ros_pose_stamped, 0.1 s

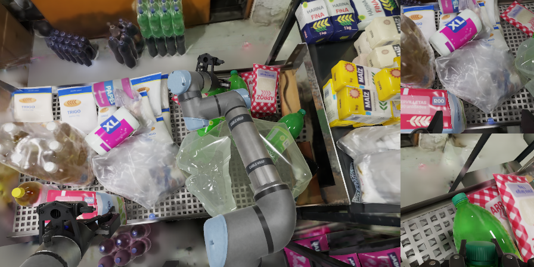R 866 -69 143, 37 -55 -74, -42 -82 40, 31. L 379 306 414, 46 0 -89, 0 -100 0, 87. Camera 365 46 1082, 29 -1 -96, -3 -100 0
right_pose: {position: {x: 0.8661, y: -0.0689, z: 0.1430}, orientation: {x: 0.921, y: -0.157, z: 0.247, w: 0.259}}
right_gripper: {position: 0.0309}
left_pose: {position: {x: 0.3790, y: 0.3057, z: 0.4138}, orientation: {x: 0.971, y: 0.000, z: 0.238, w: 0.001}}
left_gripper: {position: 0.0872}

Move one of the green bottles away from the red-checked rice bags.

right_pose: {position: {x: 0.8661, y: -0.0689, z: 0.1451}, orientation: {x: 0.920, y: -0.158, z: 0.249, w: 0.259}}
right_gripper: {position: 0.0001}
